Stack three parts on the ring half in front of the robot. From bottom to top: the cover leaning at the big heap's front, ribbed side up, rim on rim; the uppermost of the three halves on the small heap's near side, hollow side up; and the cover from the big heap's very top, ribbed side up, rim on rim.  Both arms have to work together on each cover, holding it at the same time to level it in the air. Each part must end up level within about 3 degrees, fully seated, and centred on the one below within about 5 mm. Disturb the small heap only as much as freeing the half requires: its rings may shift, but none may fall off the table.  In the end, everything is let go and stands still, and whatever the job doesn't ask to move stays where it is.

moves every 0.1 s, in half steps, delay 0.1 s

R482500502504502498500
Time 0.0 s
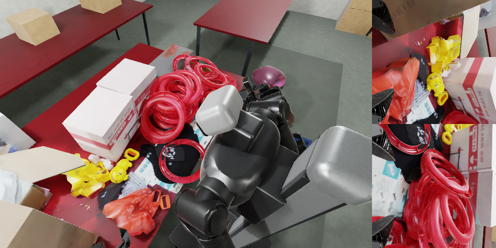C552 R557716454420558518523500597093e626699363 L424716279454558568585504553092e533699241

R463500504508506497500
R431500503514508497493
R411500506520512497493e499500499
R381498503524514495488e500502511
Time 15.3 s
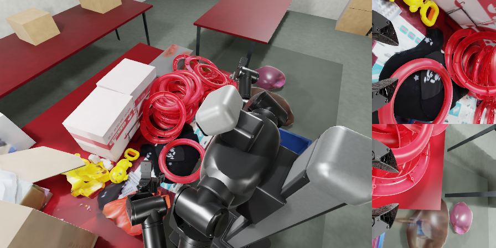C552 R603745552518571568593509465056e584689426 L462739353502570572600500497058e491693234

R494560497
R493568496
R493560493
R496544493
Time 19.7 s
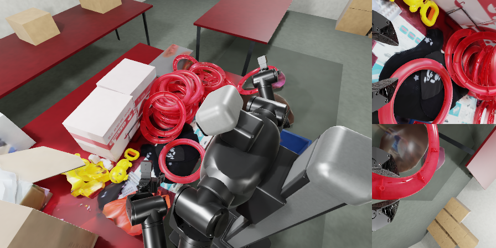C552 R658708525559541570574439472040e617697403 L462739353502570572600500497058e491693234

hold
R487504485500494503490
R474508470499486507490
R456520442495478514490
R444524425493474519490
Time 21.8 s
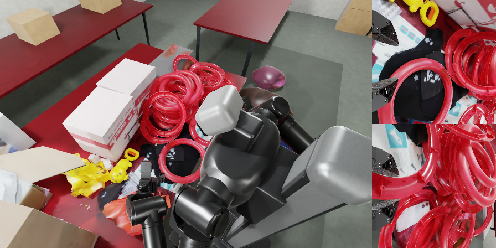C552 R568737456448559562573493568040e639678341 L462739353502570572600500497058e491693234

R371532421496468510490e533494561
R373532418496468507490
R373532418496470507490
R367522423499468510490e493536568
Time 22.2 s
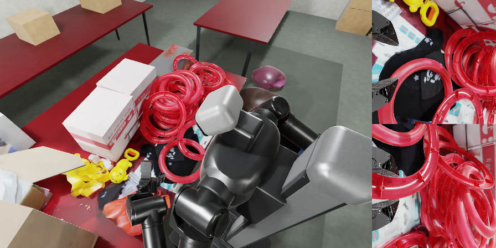C552 R540744439431556546554498584040e643679352 L462739353502570572600500497058e491693234

R374522427499470510490e486540572
R381526428499472507490
R401532444499478504490
R420540460499484504490
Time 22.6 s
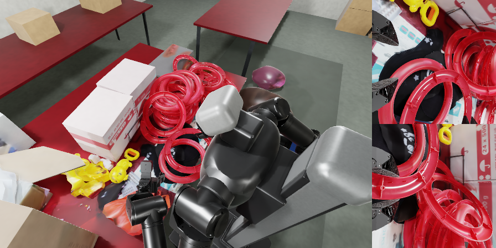C552 R516749425420552531536501593040e639687363 L462739353502570572600500497058e491693234

R450538477500492503490
R467532485499494501490
R483516495
R493504499
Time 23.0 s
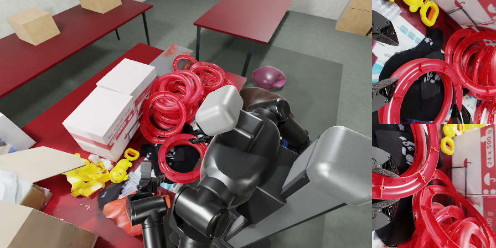C552 R506755421418551525531502595040e634693368 L462739353502570572600500497058e491693234

hold
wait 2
R501508499
R503518497
R504524498
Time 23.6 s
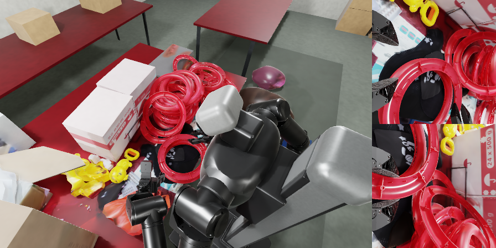C552 R506756421418551525530502595040e633694368 L462739353502570572600500497058e491693234

R503520500
R500514500
R499512499
R499506499
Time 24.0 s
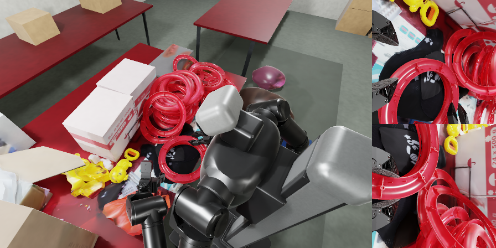C552 R507760421418551525530502595040e633694368 L462739353502570572600500497058e491693234

hold
hold
hold
R499500501499500501521
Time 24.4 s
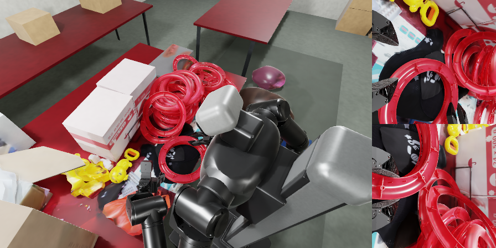C552 R507760421418551525530502595040e632694368 L462739353502570572600500497058e491693234

R499500501500500500521
R499502501500500500518
R499502501500500500507
R500480500
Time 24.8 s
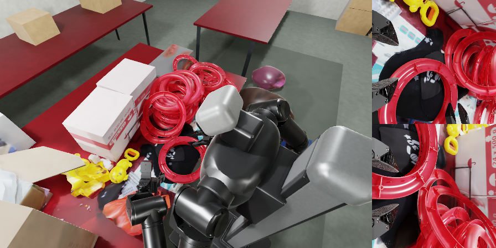C552 R506760421418551525530502595058e632694368 L462739353502570572600500497058e491693234

R501458499
R503420511500504500500
R508400521501506499500
R513388562508516497500
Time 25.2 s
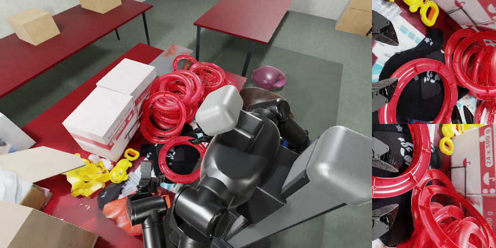C552 R507751422419552526532503595059e633693368 L462739353502570572600500497058e491693234

R522394598511524494500
R523394618513530495500
R521390625514530497500
R520392624513530495500
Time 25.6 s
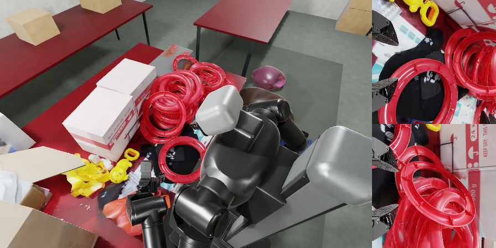C552 R512732440428555542547496588059e629696370 L462739353502570572600500497058e491693234

R519390628514532497500
R509390633516532498500
R503398636514532497500e374534615
R488414640514532497500e374510623
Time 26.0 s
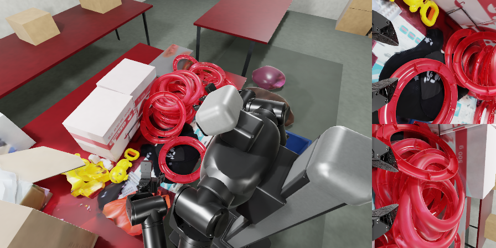C552 R517715464443555560565486575059e611706384 L462739353502570572600500497058e491693234

R480430649514532494500
R457468638510528496500
R443496636508526494500
R440520606504520493500
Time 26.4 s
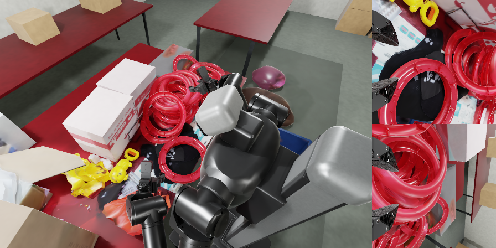C552 R514704490458551575578478558059e593705404 L462739353502570572600500497058e491693234

R441518588506514494500
R461514562504510496500
R476512540501506496500
R489502520e493488519
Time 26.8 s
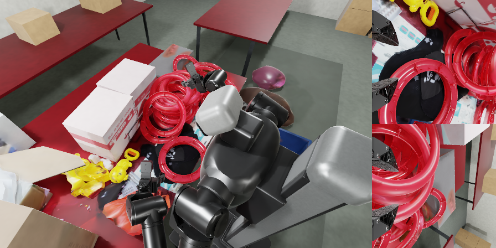C552 R503708509470550581584473547059e581700413 L462739353502570572600500497058e491693234

R497500509e503492511
hold
hold
hold
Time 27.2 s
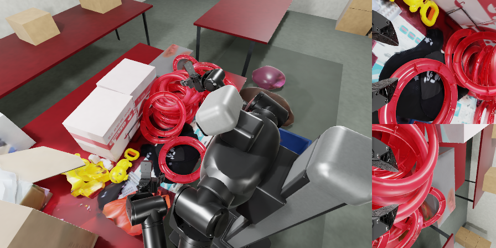C552 R502708511471550582584473546059e580699415 L462739353502570572600500497058e491693234

hold
R499516510
R499532518
R505554527
R506566528
R509560520
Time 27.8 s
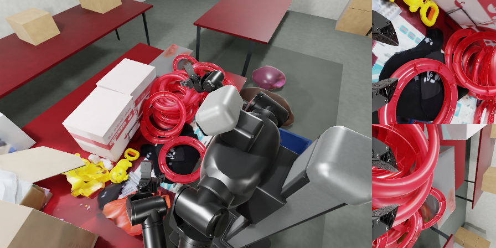C552 R502713516471549582585473546059e582698416 L462739353502570572600500497058e491693234

R507546513
R506526506499500499464
R506514503499502499464
R503506500500500500472
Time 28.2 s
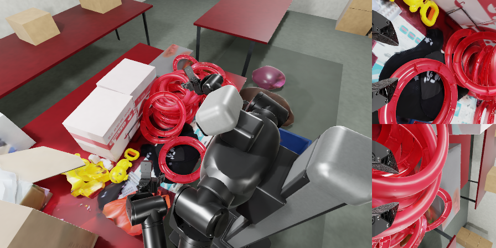C552 R503720518471550582584473546052e584699416 L462739353502570572600500497058e491693234

R503504500500500500484
R503504500499500499484
R503504500499500499484
R503504500
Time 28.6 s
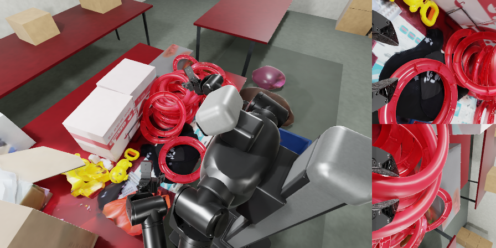C552 R503721518471550582584473546041e584699416 L462739353502570572600500497058e491693234

hold
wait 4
R509494514
R518486531
R530472550
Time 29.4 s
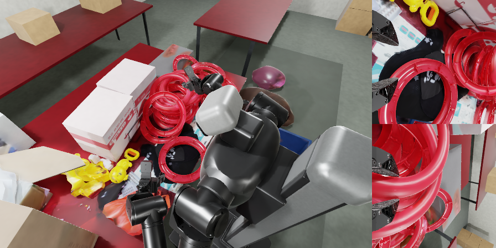C552 R503720519470551581584473547041e584697417 L462739353502570572600500497058e491693234

R535462561
R543450574
R543440580
R562428586503500500490
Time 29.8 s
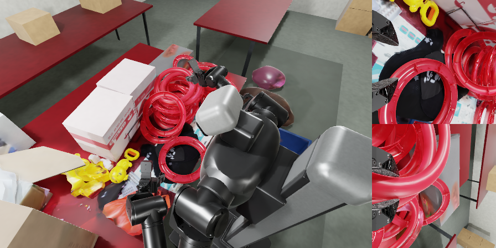C552 R511715531471552581584473547040e588691424 L462739353502570572600500497058e491693234

R570420583503496500490
R597422551503490500490
R612432516501484499490
R614462459498478496490e620482470
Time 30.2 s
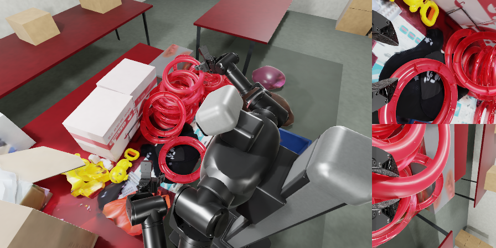C552 R527702543467552579581472552040e599681430 L462739353502570572600500497058e491693234

R603484418497476494490e620500440
R588502390497476494490
R581502383498474493490
R546512370497474494490
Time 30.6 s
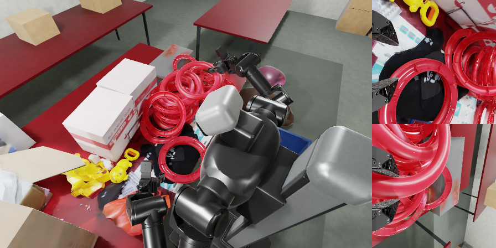C552 R546700527456556570570472566040e622680420 L462739353502570572600500497058e491693234

R521520365498476493490
R477526362497474494490 L497498509
R453530370497476494490 L498496517501496499500
R429530374498478496490 L495490528506494497500
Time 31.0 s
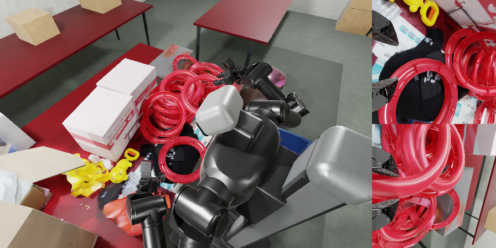C552 R550705503448560561558472577040e634681405 L462739354502570572600500497058e490693234

R418534378497480497490 L497488535510492496500
R408534379497480497490e478532485 L494486544510490496500
R404534384499480499490e470534494 L494484550511488494500
R398528384499480501490 L492478561514488494500
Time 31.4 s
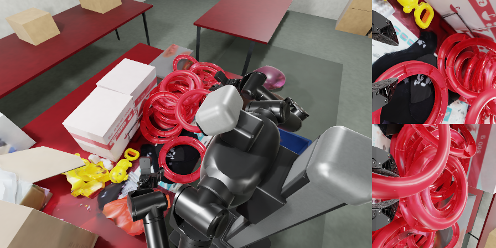C552 R536713480444564553546472584040e634685400 L460737360499567575600498503058e492698240

R402530382497482500490 L492480567513486493500
R401528381497480500490 L492478567513486493500
R398526381497480500490 L495476567515486493500
R402526382497480500490 L493482557513488493500
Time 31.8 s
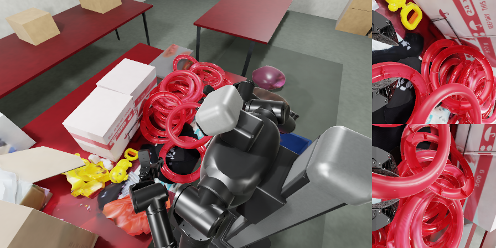C552 R517722456440567544535472589040e625693400 L458733373494559580599493513058e495705252

R402524382496480502490e438532516 L496484551511490494500
R417520399496484502490e445524514 L494486541508492497500
R430516417499486501490 L498488534507494496500
R449508443499490501490 L496492524506496497500
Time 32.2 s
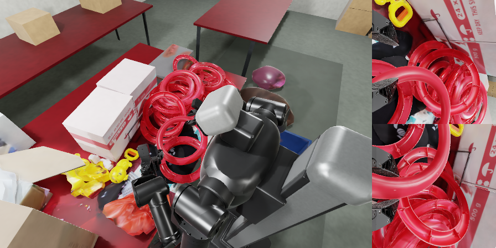C552 R501728435437569536525474593040e615699402 L457730382490554584597488519058e499709260

R462504458499492501490 L498494517
R478496482 L499496510
R488494492 L499496504
R493490499
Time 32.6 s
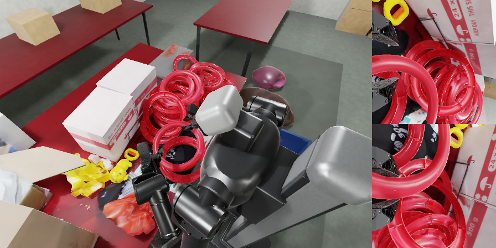C552 R496731428436570533521474594040e610701402 L457729385490552585597486520058e499710263

R493492499
R493492499
R493492499
R494492500
R496494499
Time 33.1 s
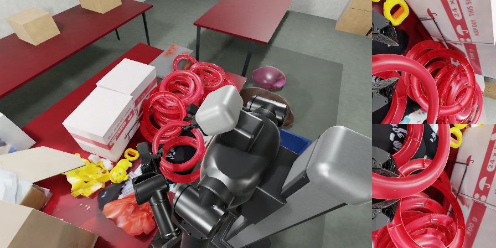C552 R496730429436569533521474594040e609701402 L457729385490552585597486520058e499710263

R497496497
hold
hold
hold
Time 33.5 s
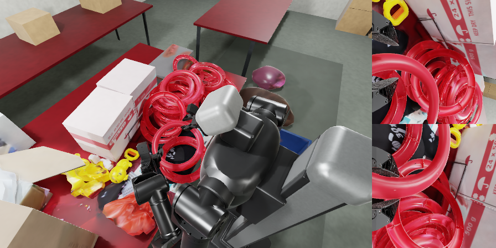C552 R495730428435569533521474594040e609701402 L457729385490552585597487520058e499710263

hold
L502518510
L502536518499498501500
L508556524
Re506488517 L511562527
Re509486522 L510558518
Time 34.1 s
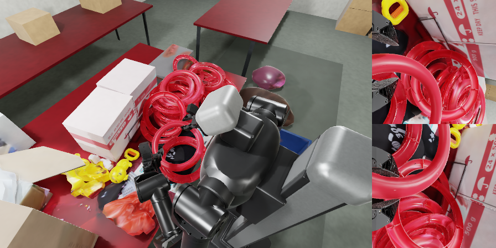C552 R495729428435568533521475594040e609701403 L456735389488552585597488521058e500711264

R503504506 L510546510
L507524504499500501465
L504514501499500501465
Re509486520 L503504500500500500472e490496493
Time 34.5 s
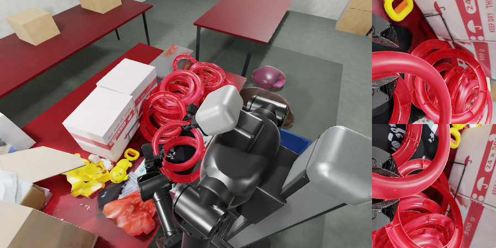C552 R495729428435568533521474594040e610699405 L457742391487553584597489522046e501711264

Re508486518 L503504497499500499483e490496493
R504508498496500502490 L504504493496500502483
R510518493492500503490 L508508488493502502483
R521536487486500503490 L521516481486502503490
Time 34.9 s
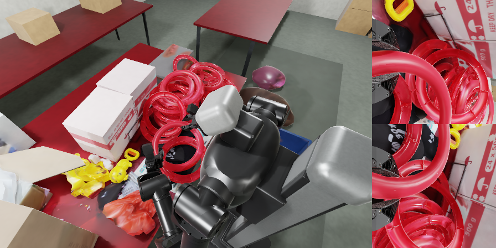C552 R495731428434569531521476595040e613697406 L458743390487554583597489522040e500710264

R526546484483502503490e562462498 L523520475482500505490
R529554481482502505490e562462493 L529520475482500505490
R531556479480502503490 L530520474480502503490
R533558479480502503490 L529522475480502503490
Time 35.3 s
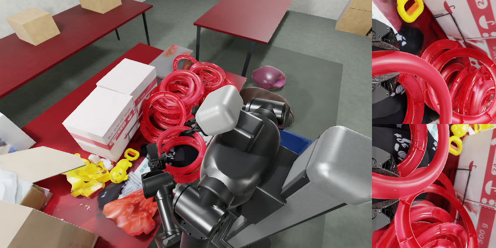C552 R499740424432569523521488597040e623692405 L462747386485563576597495523040e500710264

R528554482483502503490 L526522481485502505490
R522554488487502502490 L521530487489502503490
R515552493492502500490 L515538490493502502490
R513544495 L511534494
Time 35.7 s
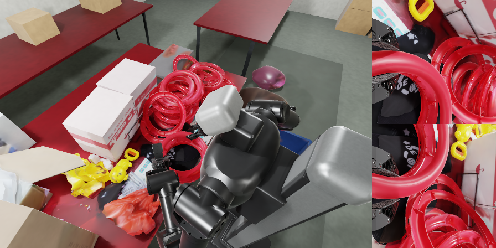C552 R503749421429569517521498598040e630689401 L465751382483570570597501523040e500711265

R508534497 L507528496
R506518500 L506514497499500499519
R506510500 L506506497499500499519
R504504501 L504500498500500500517e490496493
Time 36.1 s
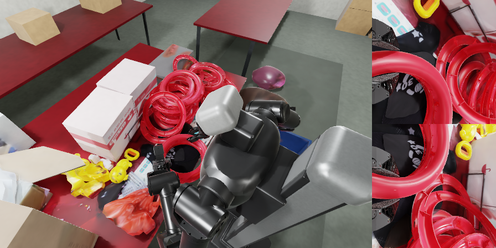C552 R504754421430569516521499598040e630689400 L466756382484571569597501523041e500710264

R503502500 L501500499500500500508e488496492
hold
hold
hold
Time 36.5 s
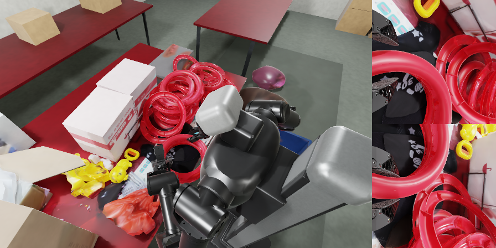C552 R504754421430570516522499598040e630688400 L466755382484571569597500523058e499710263

hold
hold
hold
hold
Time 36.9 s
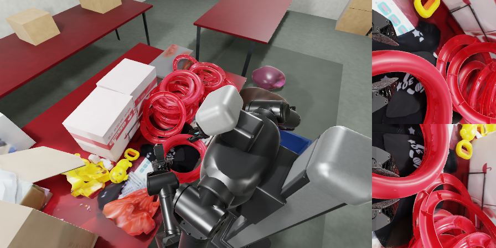C552 R504754421430570516522500598040e631688400 L466756381484571569597500523058e499710263

R501508501501500501490 L500482500
R501516501502500504490 L500464500
R504522498 L495434487503504500500
R506520497 L492418470503508500500
R501512499 L478436427503518503500
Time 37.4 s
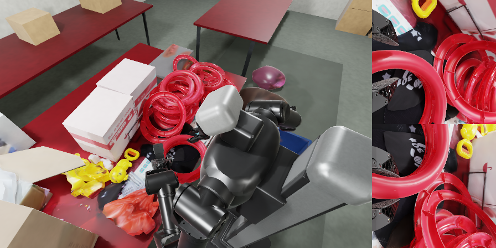C552 R504757421429568517522499598040e631688400 L467748379487571569598499520058e497709262

R501510499 L472458396503528503500
R500506500 L467486383496524504500
L473490400497520503500
L486494431499514501500
